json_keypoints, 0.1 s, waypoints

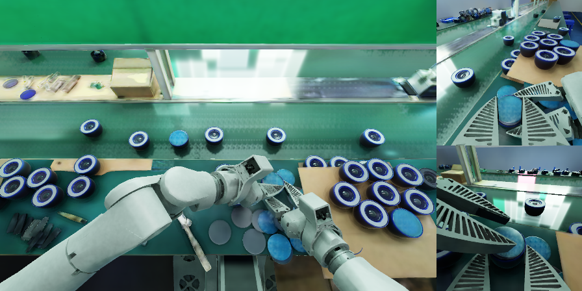R 473 -112 26, 78 26 -57, 32 -95 0, 70. L 484 -102 77, 31 -72 -62, -92 -40 0, 48. Camera 286 63 593, 52 0 -85, 0 -100 0
{"right": {"points": [379.9, -143.6, 94.0, 459.0, -69.5, 25.5, 487.7, -154.9, 25.5]}, "left": {"points": [446.3, -15.4, 151.4, 452.8, -115.5, 77.3, 514.8, -88.4, 77.1]}}

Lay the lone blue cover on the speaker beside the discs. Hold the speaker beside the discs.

{"right": {"points": [379.6, -143.8, 93.6, 459.4, -71.9, 24.8, 486.9, -154.1, 25.3]}, "left": {"points": [446.8, -16.0, 142.9, 465.7, -110.4, 68.6, 502.1, -94.7, 68.5]}}
